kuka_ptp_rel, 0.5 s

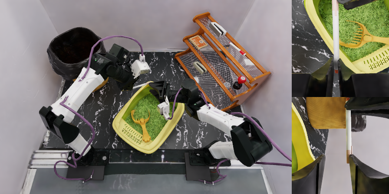R joints 32 74 36 29 -48 -85, 281 -14 238, 17 98 -12, 21 8 98, 41. L joints -34 92 102 -71 19 31, 272 81 264, 21 -53 -82, -93 -36 -1, 8. Camera -185 3 956, 50 1 -86, 1 -100 -1

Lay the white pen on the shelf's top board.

R: PTP_REL {A1 1.03, A2 1.15, A3 0.76, A4 0.70, A5 1.00, A6 0.16}
R: GRIP(36.8)
L: PTP_REL {A1 -0.02, A2 0.09, A3 0.00, A4 -0.09, A5 -0.54, A6 0.19}
L: GRIP(0.0)
